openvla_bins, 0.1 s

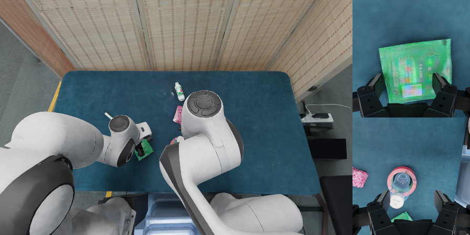R 61 94 651, 2 37 93, 3 93 -37, 62. L -193 149 896, 1 39 92, 47 81 -35, 66. Camera 903, -2 -37 -93

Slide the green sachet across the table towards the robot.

128 128 128 128 128 128 187 127 129 127 128 128 128 199
